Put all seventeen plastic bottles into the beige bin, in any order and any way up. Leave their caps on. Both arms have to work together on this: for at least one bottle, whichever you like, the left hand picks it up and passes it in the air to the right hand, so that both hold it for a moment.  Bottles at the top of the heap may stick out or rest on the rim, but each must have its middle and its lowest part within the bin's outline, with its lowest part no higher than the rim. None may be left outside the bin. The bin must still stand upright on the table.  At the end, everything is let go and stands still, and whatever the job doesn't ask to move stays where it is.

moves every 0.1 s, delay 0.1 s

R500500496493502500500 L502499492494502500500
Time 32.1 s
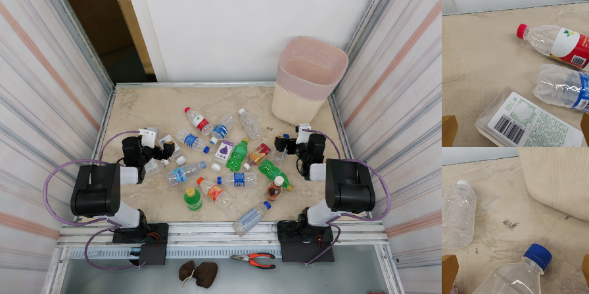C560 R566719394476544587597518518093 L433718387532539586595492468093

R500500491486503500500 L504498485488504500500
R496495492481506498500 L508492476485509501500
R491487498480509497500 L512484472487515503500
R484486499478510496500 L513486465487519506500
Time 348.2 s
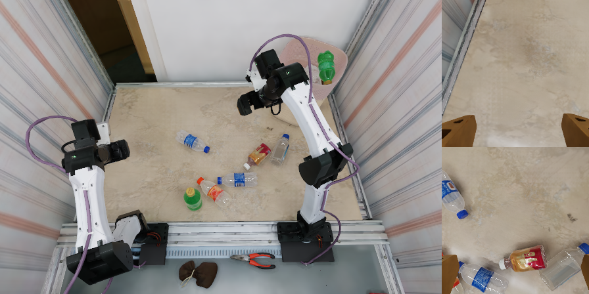C560 R523672391479591535590504543092 L403681352480581556595500533063

R474524460483491500500
R474528461482491499500
R474532461481491498500
R473532462481491498500
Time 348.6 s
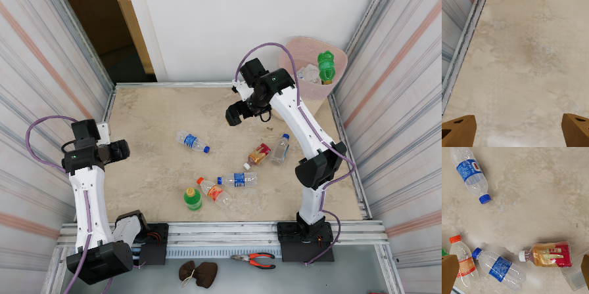C560 R512678382474594524585510552092 L403681352480581556595500533063

R474531461481492498500
R475530461481492498500
R486521469484495497500
R487521469484495497500
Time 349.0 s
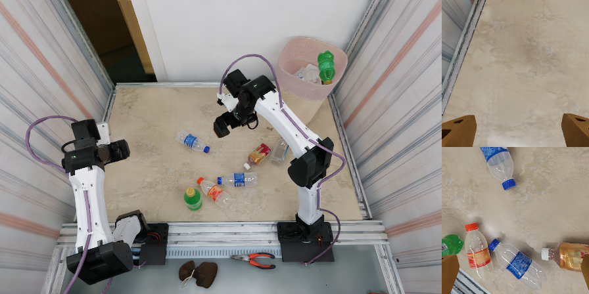C560 R502686374472595510578517560092 L403681352480581556595500533063

R486522467484494497500
R480524462483492498500
R476527459482491497500
R476529459481491497500
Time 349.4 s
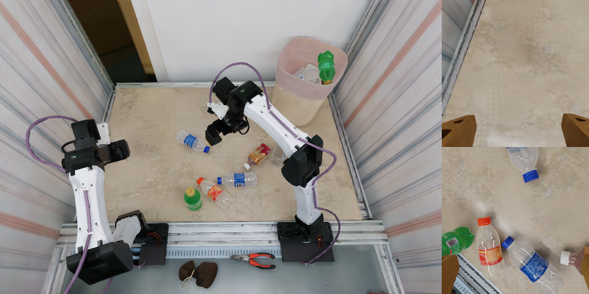C560 R494692368471596499573522564092 L403681352480581556595500533063

R478529461481491497500
R478527463483491497500
R478524466485491498500
R480520469487492499500
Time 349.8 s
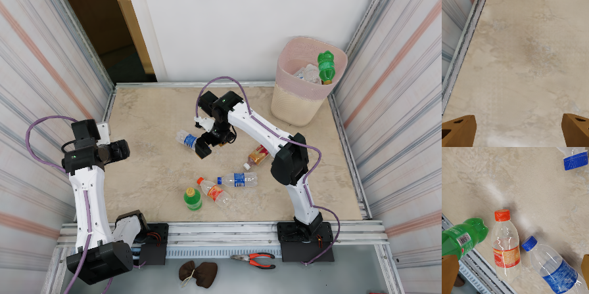C560 R485702358474595484568530567092 L403681352480581556595500533063

R485512476490494500500
R491509481492495500500
R494509484494496500500
R496511485494497499500
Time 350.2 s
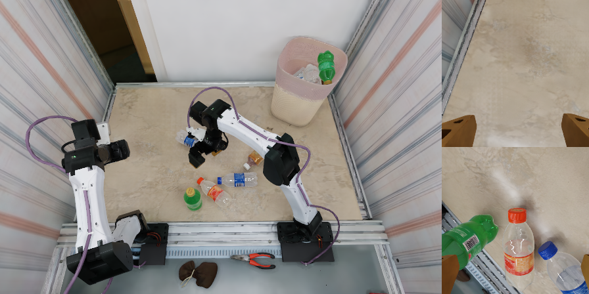C560 R479708352476594475564534569092 L403681352480581556595500533063

R498513484494497498500
R501515484493497497500
R503515485493498496500
R504513485493498496500
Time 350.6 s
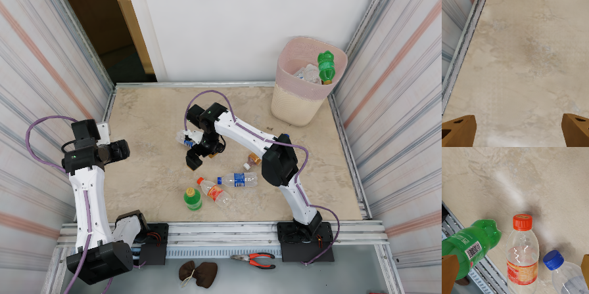C560 R477711351475594475562535570092 L403681352480581556595500533063

R504512485494498496500
R504512485494498496500
R505511485494498496500
R506508487494499496500
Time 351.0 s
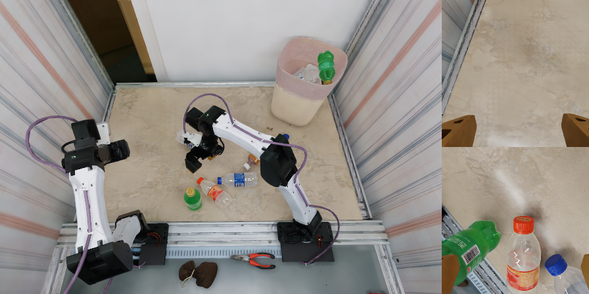C560 R476713350476593474561535571092 L403681352480581556595500533063

R507506488494499496500
R507505489494499496500
R508505488493499496500
R508505488493499496500
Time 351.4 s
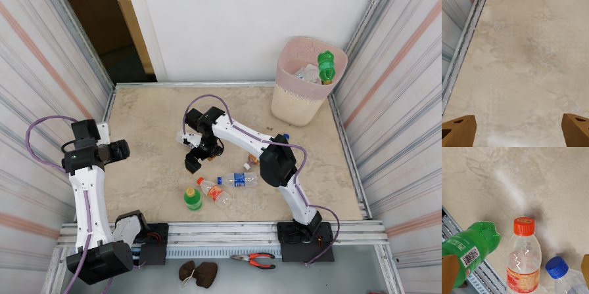C560 R475714349476593474561536571092 L403681352480581556595500533063

R507503490494499496500
R507502491495499496500
R507501492496499496500
R506499494498500498500
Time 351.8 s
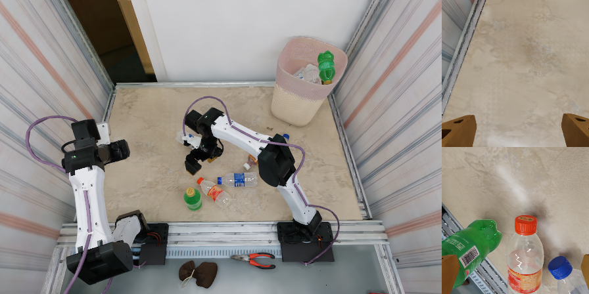C560 R476716348477593470561537570092 L403681352480581556595500533063

R503497497
R502497498
R501496499
R501496500
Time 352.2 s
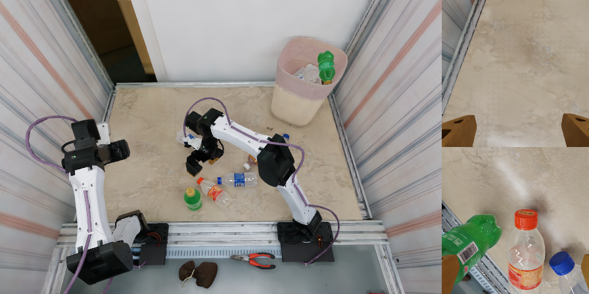C560 R477716347479593468562537569092 L403681352480581556595500533063

R501496500
R500496500
R500495501
R499494501
R499495501
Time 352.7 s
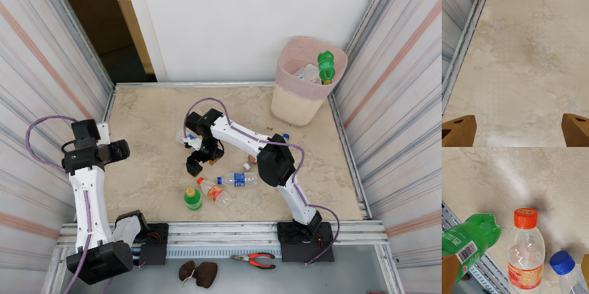C560 R477717346480593468562537569092 L403681352480581556595500533063

R499495501
R492508502503499504495
R484521503505498506495
R483520504505498506492
R481523504505499506492
R483526504505500506492
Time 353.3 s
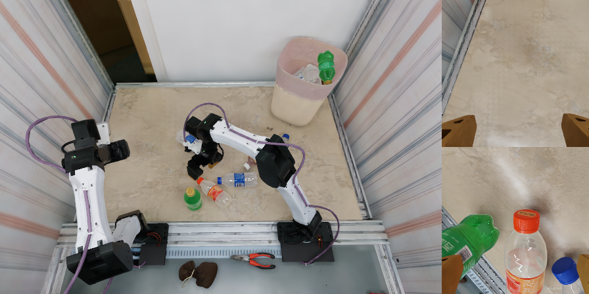C560 R477721344480593468560537570084 L403681352480581556595500533063

R486531502503500504492
R486529502503501504492
R484524504503501504492
R487526503503502503492
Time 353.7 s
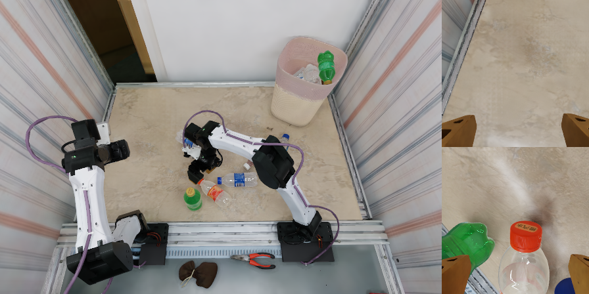C560 R475728342479593469559538572072 L403681352480581556595500533063

R490525502501502501492
R494527500500502500492
R494521502500502500492
R495520503500501500492
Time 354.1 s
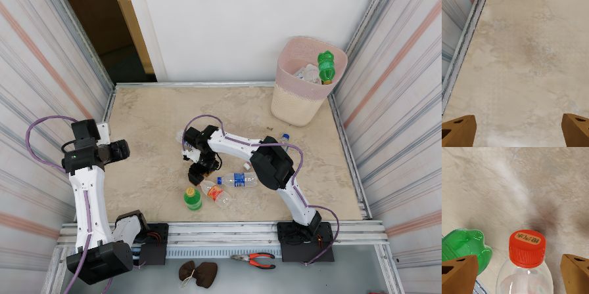C560 R475732341479593469559538572058 L403681352480581556595500533063

R494516504501501500492
R494516504501501500492
R494516504500501500492
R495516504500501500492
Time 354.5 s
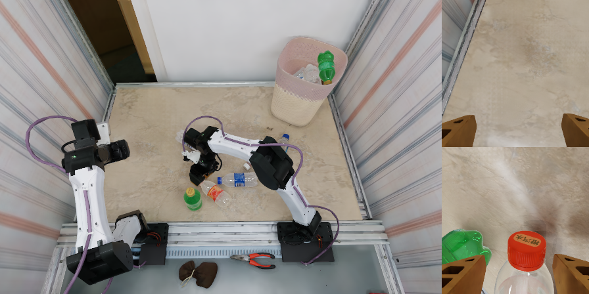C560 R474732341478593469559538572048 L403681352480581556595500533063

R496515504500501499492
R497513503500501499492
R498507502500501500492
R498501502501501500492
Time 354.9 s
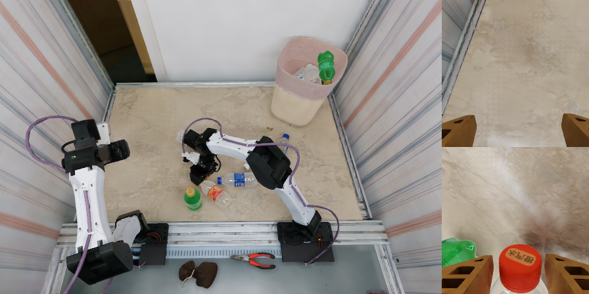C560 R474736341479593469559538571036 L403681352480581556595500533063

R499499501501500500492
R501499501500500500492
R501499501500500500492
R501499500500500500495
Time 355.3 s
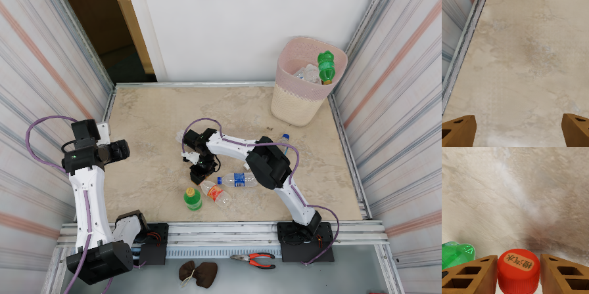C560 R473736342478593469560538571029 L403681352480581556595500533063

R501499500500500500495
R501499501500500500506
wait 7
R506487496498500497500
R512474492497500494500
R513459501500502497500
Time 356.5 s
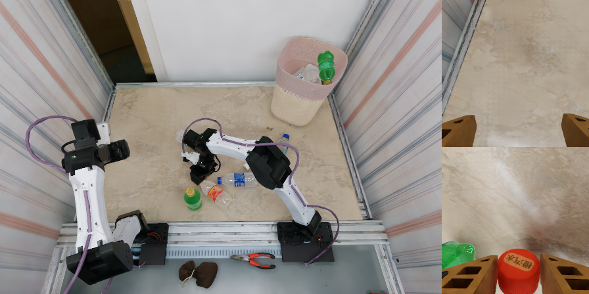C560 R473736341479593469560537571029 L403681352480581556595500533063

R512447511505505500500
R518435520510509504500
R524423530514513506500
R521437525512511505500
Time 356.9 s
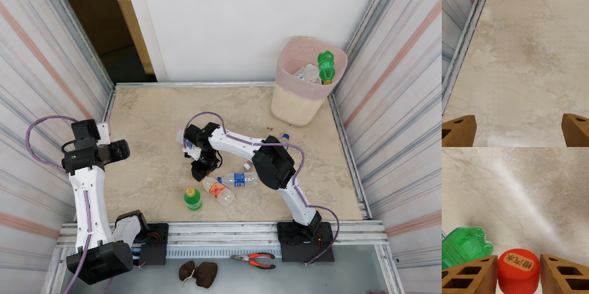C560 R476725344477593472563536569029 L403681352480581556595500533063

R528444523511512504500
R533451523510513503500
R540448528511515504500
R545441534513517506500
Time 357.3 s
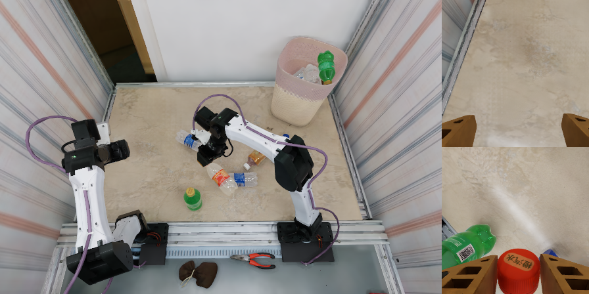C560 R482709353467594486568533565029 L403681352480581556595500533063

R546439536514517507500
R545443535514516507500
R544447534514516507500
R543447536515516507500
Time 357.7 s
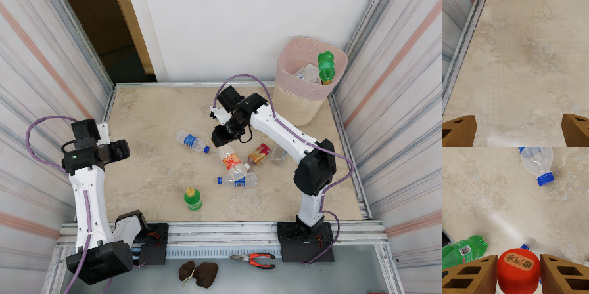C560 R496691368458590506577532555029 L403681352480581556595500533063

R544443537516516508500
R544439538518516509500
R543434540520516510500
R542431539521515510500
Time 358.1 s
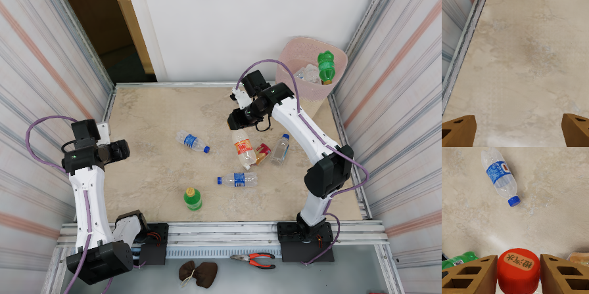C560 R508681380455587521583532546029 L403681352480581556595500533063

R541429540522515511500
R540429540522515511500
R541429540523514511500
R540426540524514511500
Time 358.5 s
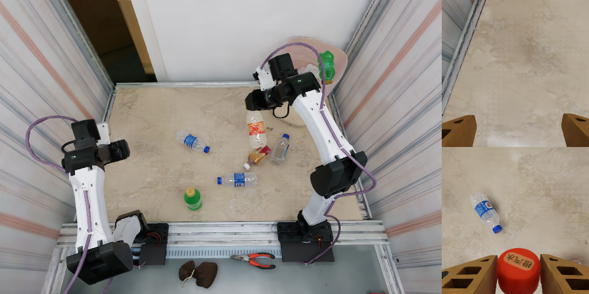C560 R522667393455580540588532535029 L403681352480581556595500533063

R540426541525514511500
R539428542525514511500
R540434543524514511500
R541440545522515510500
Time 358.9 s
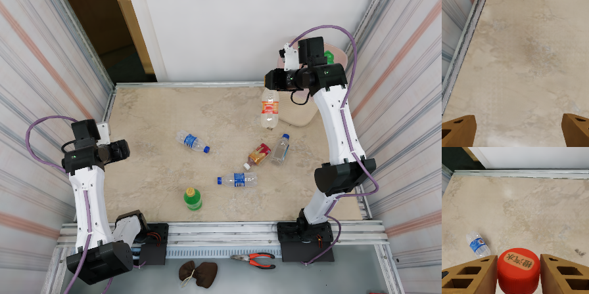C560 R538649405458567562591533526029 L403681352480581556595500533063

R531454538518511508500
R520463529514508506500
R511470519512504505500
R508471515511503504500
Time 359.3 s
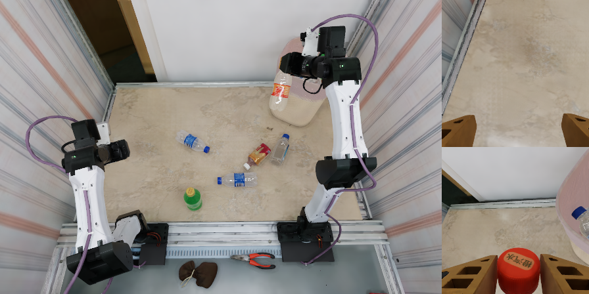C560 R548640415464558573592536517029 L403681352480581556595500533063

R508473513511503504500
R508473513511503503500
R507475513510502503500
R507474514511502503500
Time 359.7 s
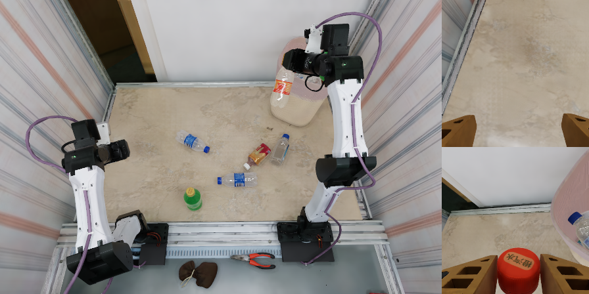C560 R551638417465556575592537515029 L403681352480581556595500533063

R507475512510502503500
R504477510510502502500
R502477509510501502500
R501478508509500502500
